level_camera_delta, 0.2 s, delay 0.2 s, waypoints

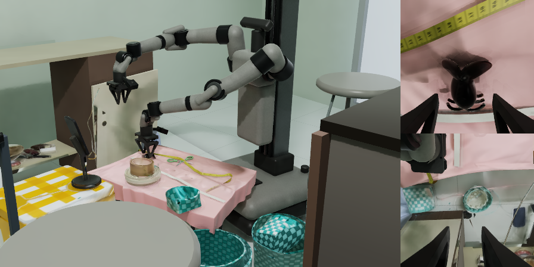R -349 553 1929, 0 100 0, -72 0 -69, 32. L -244 799 1929, -1 100 -1, 65 0 -76, 53. Camera 832, 0 34 94, 100 0 0

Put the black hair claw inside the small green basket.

R500500500500499500500 L503515503501500499495
